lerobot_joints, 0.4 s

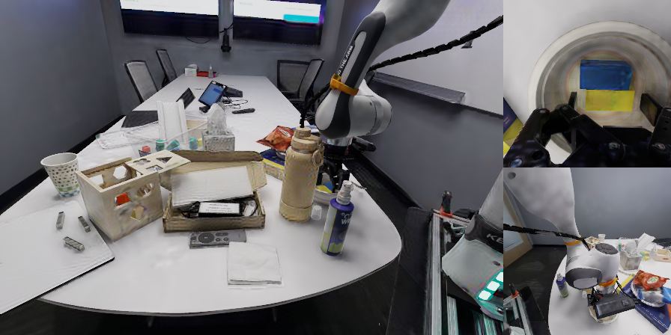R joints -4 16 -13 -153 19 169 -93, 375 -153 30, 0 0 -100, -83 55 0, 77. Camera 195 554 443, 50 -74 -45, -82 -57 5
{"j1.pos": -4.5, "j2.pos": 15.7, "j3.pos": -13.2, "j4.pos": -153.2, "j5.pos": 19.3, "j6.pos": 168.9, "j7.pos": -92.9, "grip.pos": 91}

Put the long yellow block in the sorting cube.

{"j1.pos": -5.9, "j2.pos": 16.1, "j3.pos": -11.9, "j4.pos": -153.0, "j5.pos": 19.2, "j6.pos": 169.0, "j7.pos": -92.9, "grip.pos": 91}
